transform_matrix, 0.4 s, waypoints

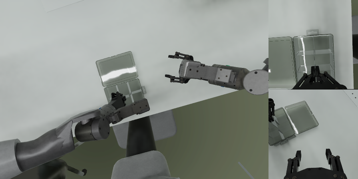R 309 -196 182, 30 64 -71, 91 -42 0, 58. L 229 3 93, 0 -29 -96, -100 2 -1, 1. Camera 381 -93 762, -19 7 -98, -29 -96 -1
right matrix: 0.299 0.906 0.301 0.309 0.641 -0.424 0.640 -0.196 0.707 0.002 -0.707 0.182; gripper: 0.058
left matrix: -0.019 -1.000 0.004 0.229 -0.956 0.017 -0.293 0.003 0.293 -0.010 -0.956 0.093; gripper: 0.001

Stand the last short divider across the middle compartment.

right gripper: 0.059
left matrix: -0.017 -1.000 -0.002 0.227 -0.956 0.017 -0.293 -0.002 0.293 -0.003 -0.956 0.090; gripper: 0.000
